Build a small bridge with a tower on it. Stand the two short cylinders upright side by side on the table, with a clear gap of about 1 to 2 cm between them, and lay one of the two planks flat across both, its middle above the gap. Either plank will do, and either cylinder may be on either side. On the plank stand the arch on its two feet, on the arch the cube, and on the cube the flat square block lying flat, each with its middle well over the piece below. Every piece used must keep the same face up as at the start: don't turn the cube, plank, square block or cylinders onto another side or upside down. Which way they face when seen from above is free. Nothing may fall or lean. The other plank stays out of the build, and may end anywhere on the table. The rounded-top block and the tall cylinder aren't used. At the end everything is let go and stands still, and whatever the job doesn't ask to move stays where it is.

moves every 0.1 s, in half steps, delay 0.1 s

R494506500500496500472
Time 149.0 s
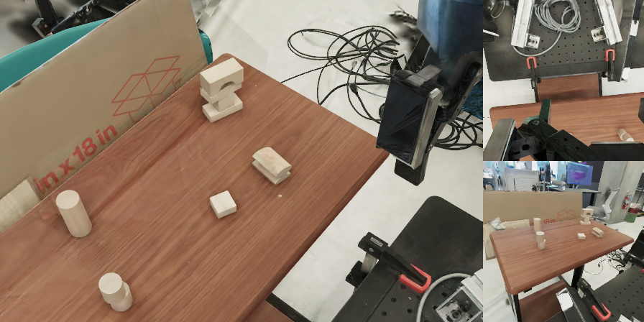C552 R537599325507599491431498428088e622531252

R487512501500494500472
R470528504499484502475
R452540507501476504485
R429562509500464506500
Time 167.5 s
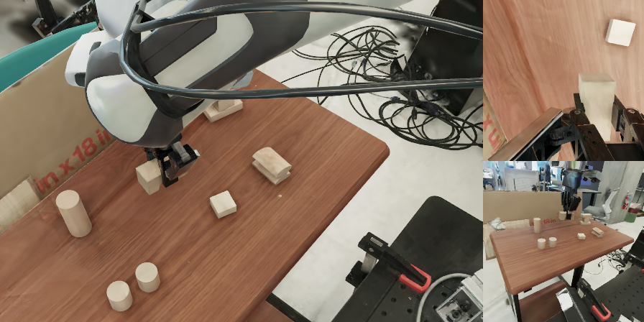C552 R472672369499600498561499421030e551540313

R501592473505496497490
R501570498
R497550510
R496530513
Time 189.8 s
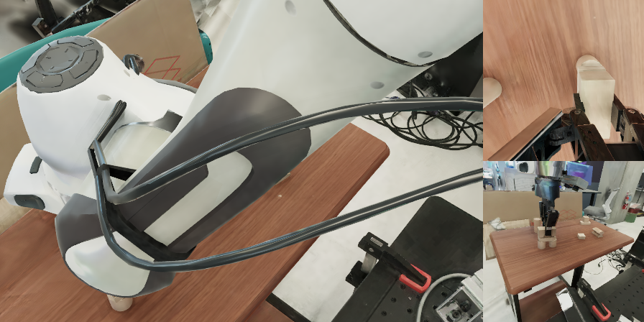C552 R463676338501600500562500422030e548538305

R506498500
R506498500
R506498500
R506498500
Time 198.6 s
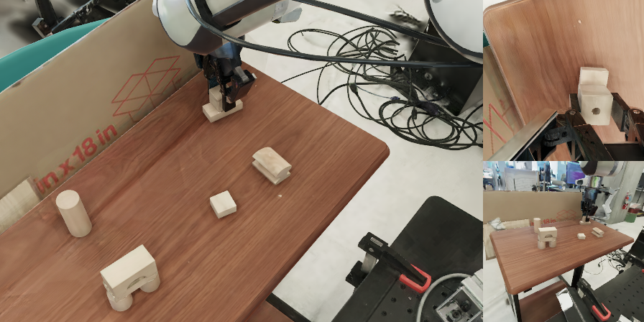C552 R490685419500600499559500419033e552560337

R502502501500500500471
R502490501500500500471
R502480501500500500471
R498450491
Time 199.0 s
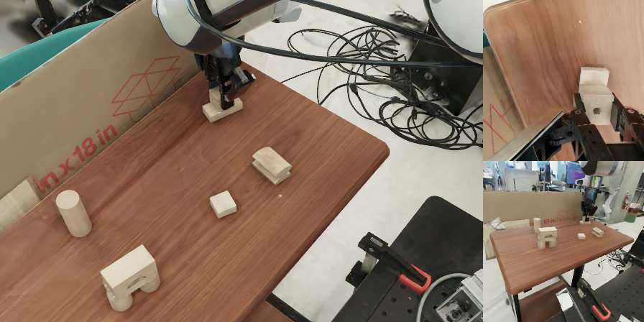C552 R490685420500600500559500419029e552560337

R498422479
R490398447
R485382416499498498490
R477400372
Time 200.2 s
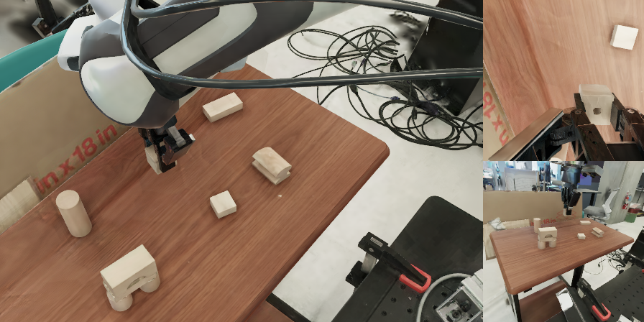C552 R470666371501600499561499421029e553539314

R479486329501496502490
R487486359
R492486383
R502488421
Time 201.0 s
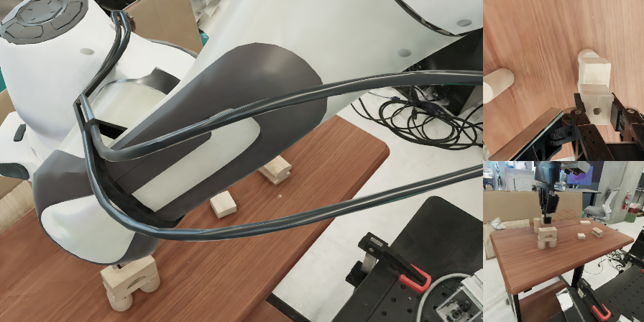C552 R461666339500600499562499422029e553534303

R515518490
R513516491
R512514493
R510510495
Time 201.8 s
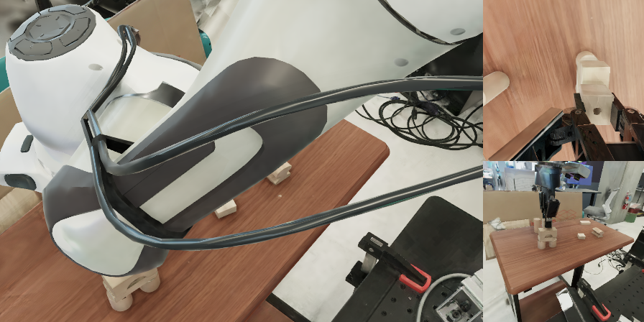C552 R462669339500600500562499422029e552535303

R510500495
R510500495
R509498496
R507494498
R505492497
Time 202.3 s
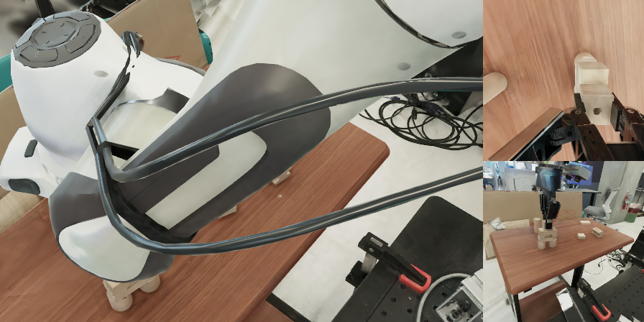C552 R463670338500600500562500422029e552535303

R504492499
R502494499
hold
hold
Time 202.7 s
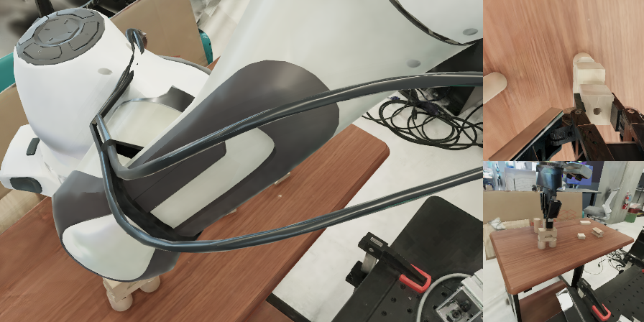C552 R464669338500600500562500422029e553534303

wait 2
R500506500
R500508500
R498508501500498500531
R498508501500498500531
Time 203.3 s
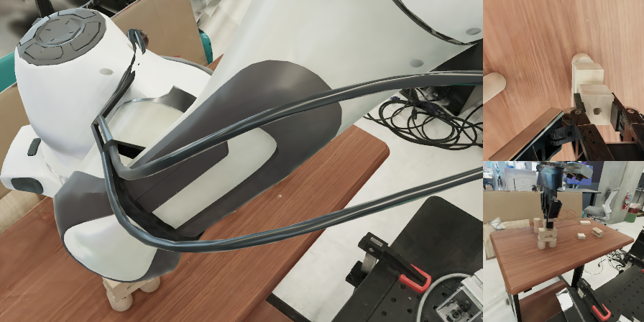C552 R464669338500600500563500422029e553534303

R496508501500498500531
R496508501500500500522
R496508501500500500513
R496508501
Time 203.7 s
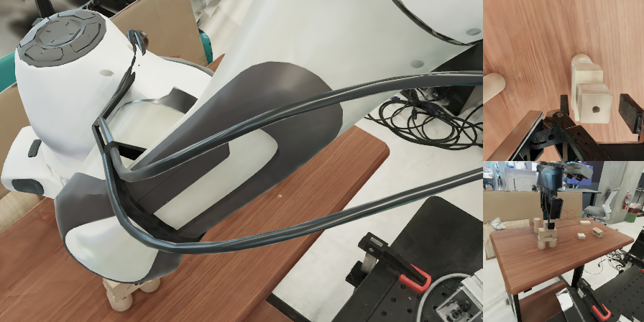C552 R464669338500600500563500422058e553534303

R496500501
R496492501
R500466506
R505442512
R517428526498504499500
R531424536498506499500
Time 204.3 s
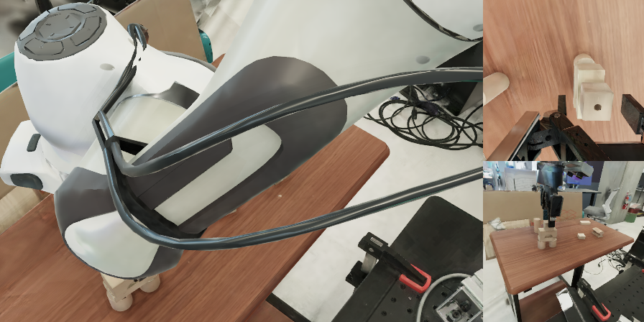C552 R464666339499600501562501422060e555533302

R546444549496510499500
R559466557494512498500
R571498564494512498500
R578522570494514498500
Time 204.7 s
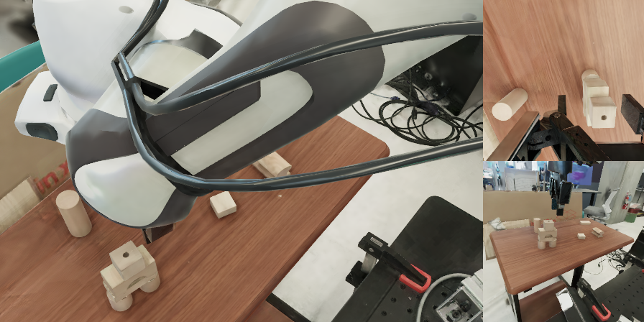C552 R469659348499600503558502418060e559530302

R579550573494514498500
R576570576493514502500
R567592571495512503500
R559608569495512503500
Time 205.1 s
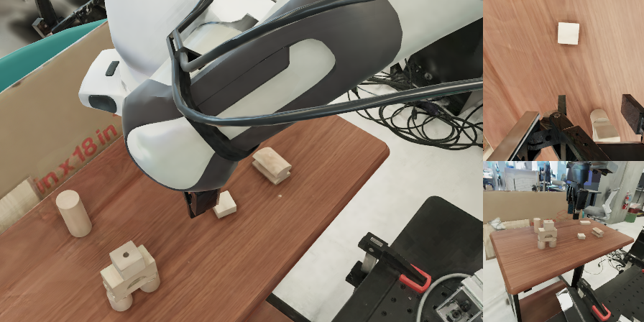C552 R483667362501600502550501413060e560532307

R545602559495510503500
R535592552495508503500
R522566540498506501500
R512544531
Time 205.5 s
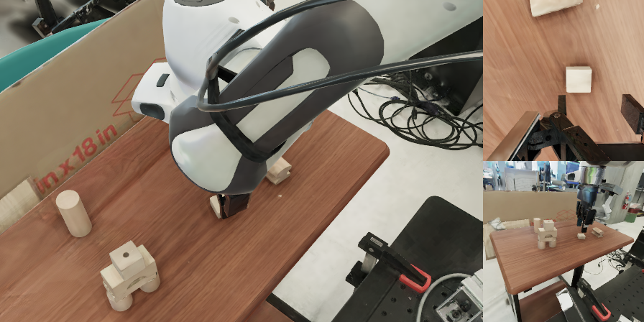C552 R492682369501600501544500410060e558536314

R500520521
R493506517
R492500514
R492500512
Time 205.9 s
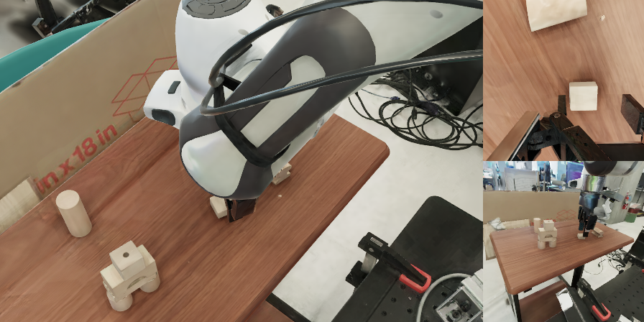C552 R492684370501600501543500410060e556538316

R493502510
R495502511
R495502509
R496502507
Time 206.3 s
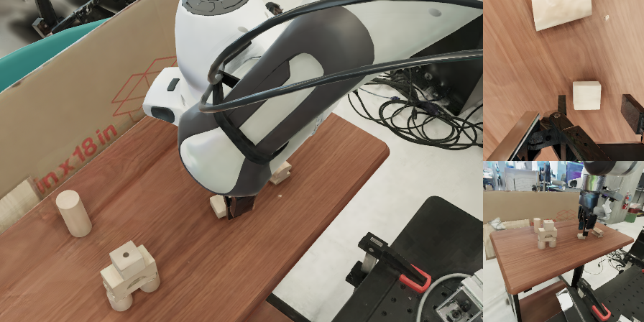C552 R492684372500600501544501410060e556538316

R496502501
R497502497
R497500495
R499498496
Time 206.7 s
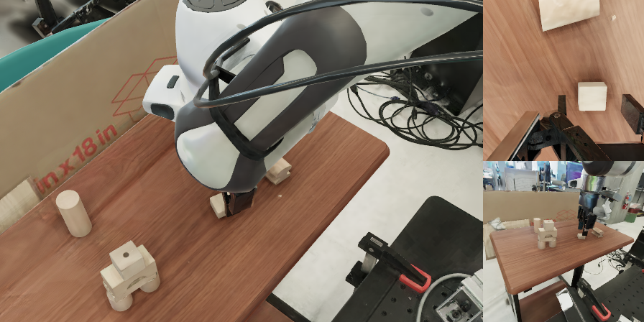C552 R491685372500600500544500410060e556539317

hold
R504498499
R504498499
R504498499
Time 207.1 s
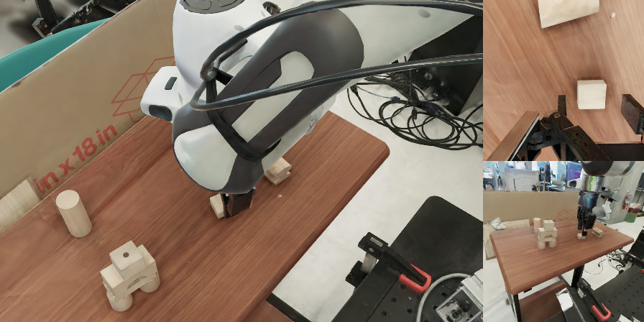C552 R491685372500600500544500410060e555539316

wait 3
R500506500
R500514500
R500524500
R500532500
R499532502
R496528505
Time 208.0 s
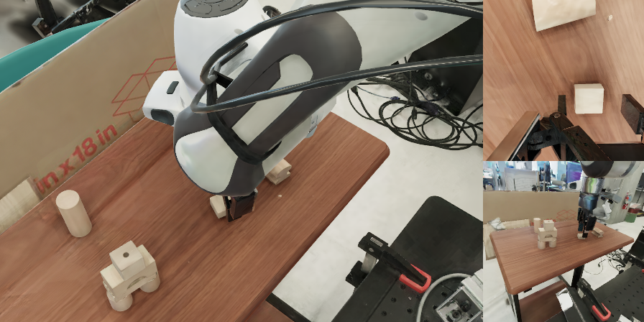C552 R492687371501600499544499410060e555540317

R494520507
R491514508
R491508508
R491508508
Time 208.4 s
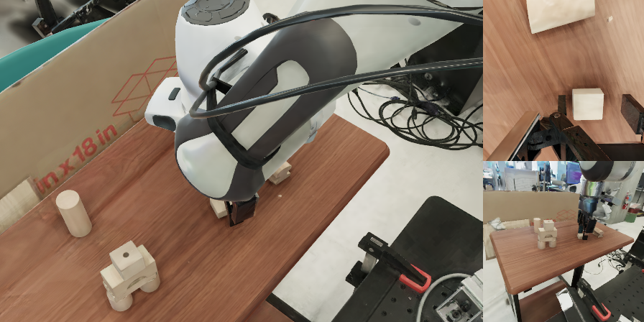C552 R493689371502600499544498410060e554541318

R492508506
R492508506
R494508505
R497506503
R499504502
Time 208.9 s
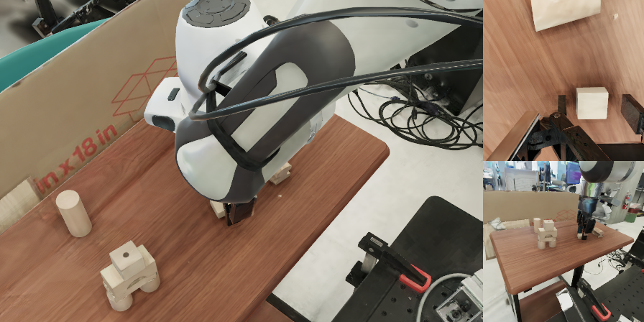C552 R492689372500600500544500410060e554541318

hold
hold
hold
hold
R502498501500500500460
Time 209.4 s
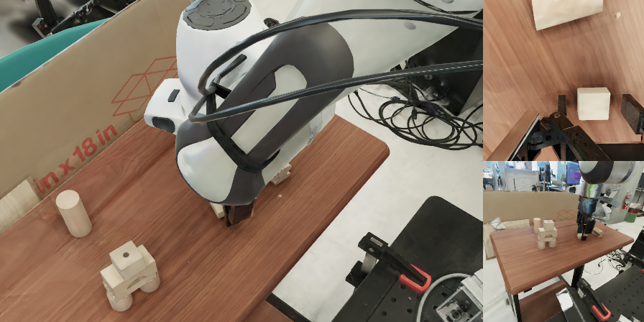C552 R491690372500600500544500410060e553542319

R502500501500500500460
R502500501500500500460
R502500501500500500460
R500500500500500500463
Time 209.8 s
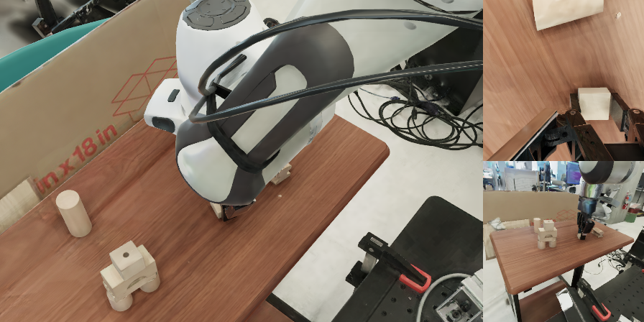C552 R491690372500600500544500410033e553542319

R500500500500500500471
R500490500500500500471
R500478500500502500471
R499450498
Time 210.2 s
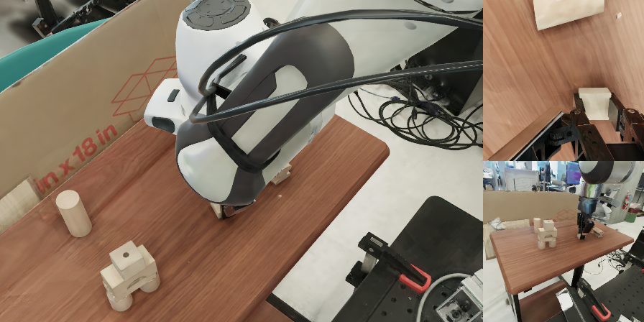C552 R491690372500600500545500410029e554541318

R496422491500500500490
R486384471498496499490
R473354449496494499490
R452346415496490499490
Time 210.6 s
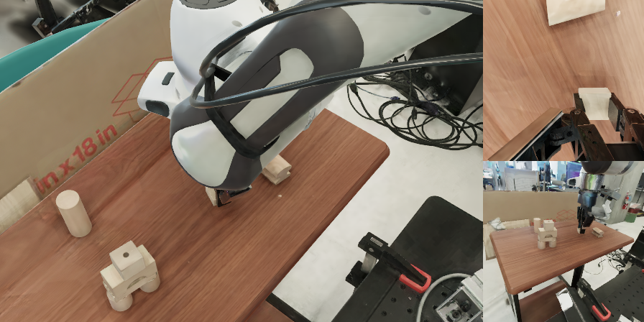C552 R489681373500600501545501411029e556538315

R436352392496486499490
R420384366496484499490
R411414354496482499490
R415450361494484498490
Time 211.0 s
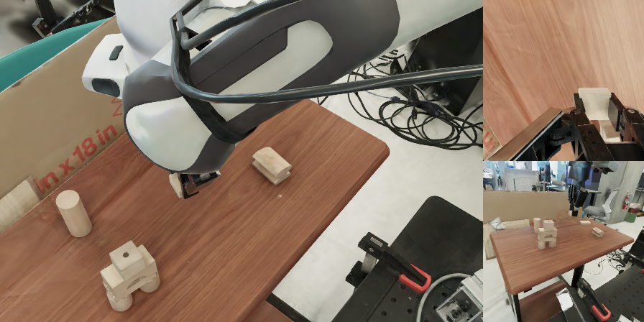C552 R478661360499600502552502415029e561531304

R425474378495484496490
R445492409495488496490
R458500436497492497490
R475520464497496497490
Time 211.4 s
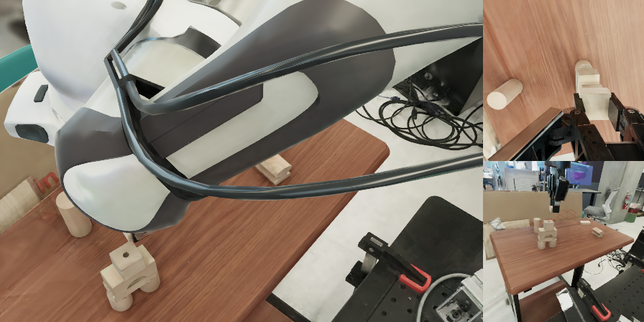C552 R466656342498600501559502419029e560529299

R487536480
R493540490
R493538494
R492526493
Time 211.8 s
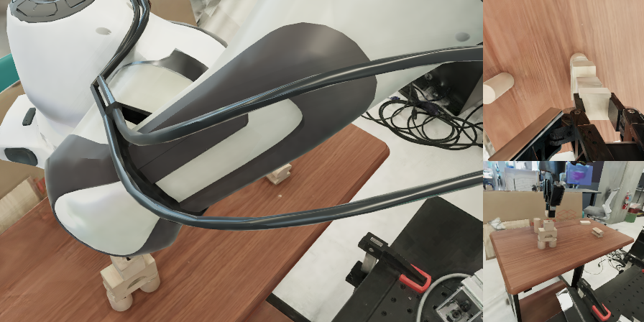C552 R465661339500600500560500420029e558531300

R491516495
R491508495
R493502496
R493500496
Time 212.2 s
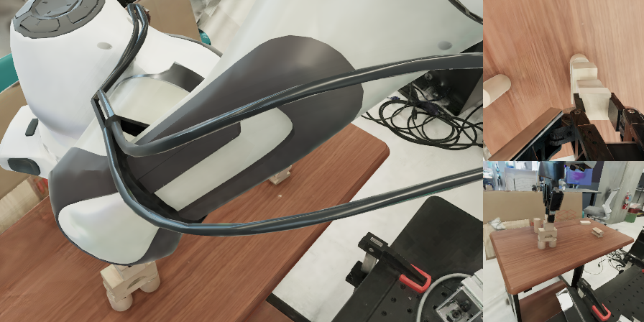C552 R465663339500600500560500420029e556532301

R493500496
R493500496
R495502496
R495502494
R495502494
R497500495
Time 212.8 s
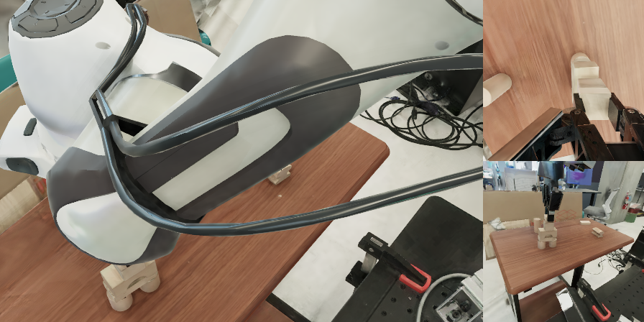C552 R464663338500600500560500420029e556532301

hold
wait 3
R502502501
R502504501
R502504501500500500531
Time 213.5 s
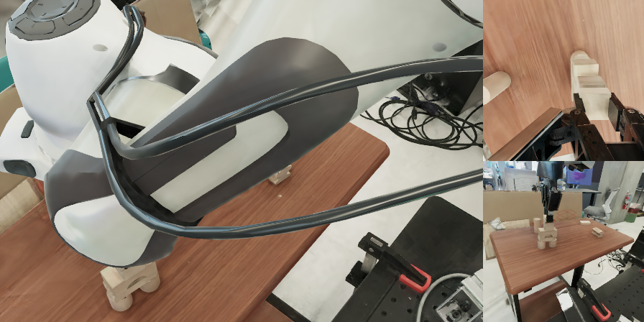C552 R464663338500600500560500420029e556532301

R502504501500500500531
R500504500500500500530
R499504502500500500522
R499504502500500500513
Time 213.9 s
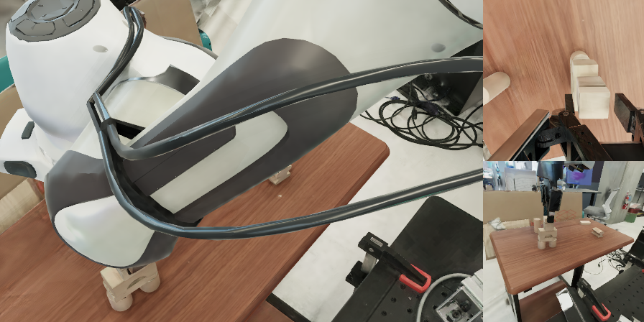C552 R464663338500600500560500420052e556532301

hold
R499494502
R501484502
R506456500500500500528
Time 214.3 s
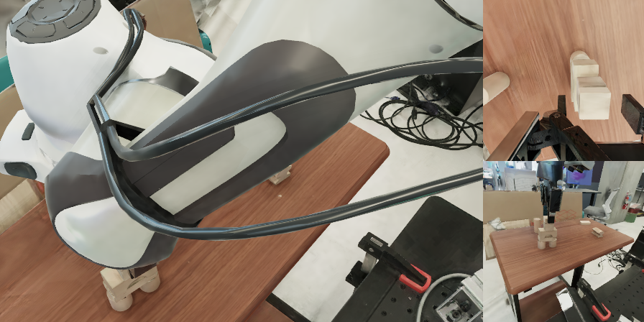C552 R464664338500600500560500420060e556532301

R514432494500500500528
R534410485501498498525
R551396475499498498515
R554410472497500497506
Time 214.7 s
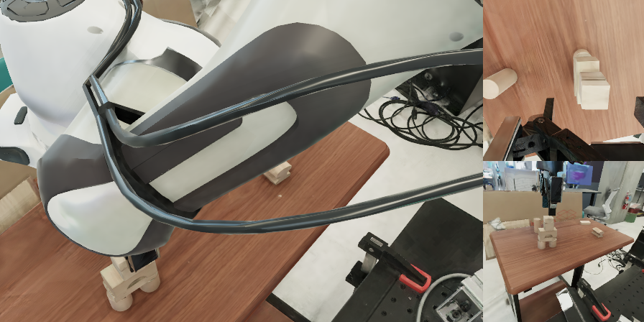C552 R464657339499600501560501420085e558530299

R554430470
R547460474
R538480478494498498500
R528492481494496498500
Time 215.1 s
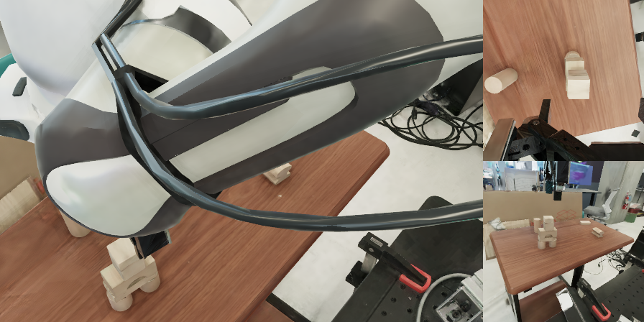C552 R467647337500600503559502419088e565526294

R523496484494496498500
R521494485494496500500
R519494485494496500500
R518492489
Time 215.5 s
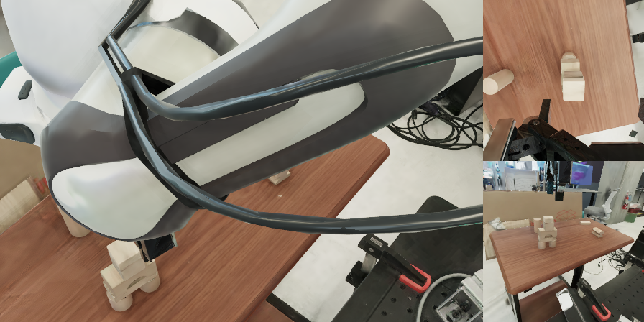C552 R469647336500600501560501420088e566526293

R514492494
R509494496
R504498499
hold
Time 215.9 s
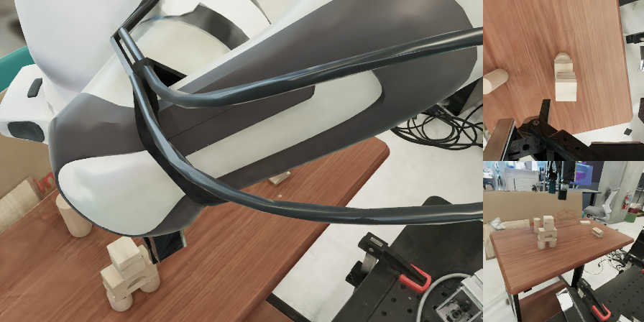C552 R471646335500600500560500420088e568525292

hold
R496502501
R496502501
R496502501
R496502501
R496502501
R496502501
R496502501
R496502501
R496502501
R496502501
R496502501
R496500501
R495500503
R498498501
R498500501
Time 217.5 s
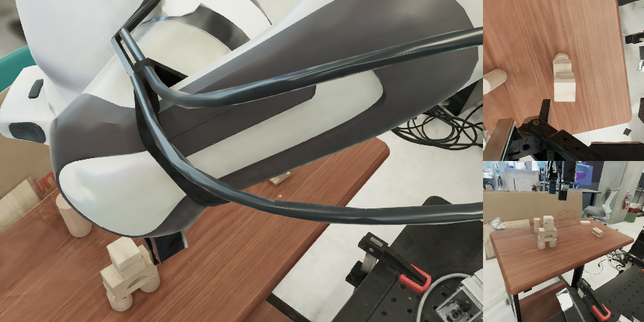C552 R471646335500600500560500420088e568525292

hold
hold
hold
hold
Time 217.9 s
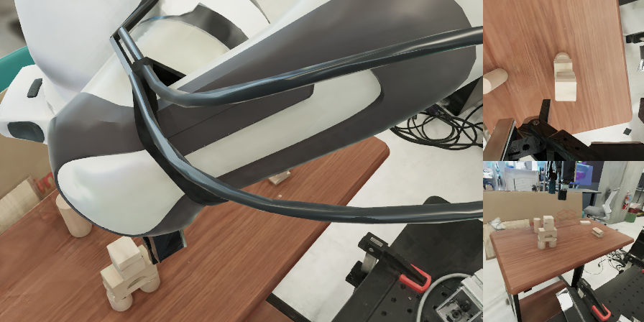C552 R471646335500600500560500420088e568525293

done
